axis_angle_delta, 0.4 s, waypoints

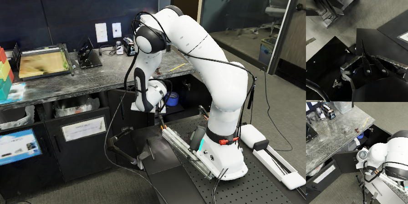R 503 172 238, 28 -15 -95, 46 89 0, 12. Camera -589 482 1097, 78 -25 -57, -30 -95 0

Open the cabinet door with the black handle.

position: -5.2 6.4 0.1; rotation: 0.48 0.85 -0.22 6.8; gripper: 0.0
